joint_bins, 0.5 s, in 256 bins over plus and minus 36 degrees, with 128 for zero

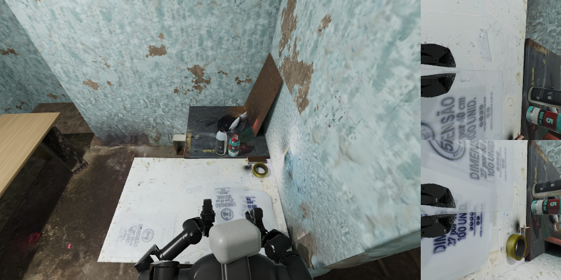R joints 21 -19 7 -139 -36 55 -32, 402 -194 112, 77 1 -64, 2 -100 0, 9. L joints -16 31 -47 -118 68 30 70, 460 77 115, 77 0 -64, 0 -100 0, 9. Camera -59 78 1353, 67 -3 -75, -5 -100 0

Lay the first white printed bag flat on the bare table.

117 128 145 137 125 123 115 0 131 139 134 127 131 124 121 0
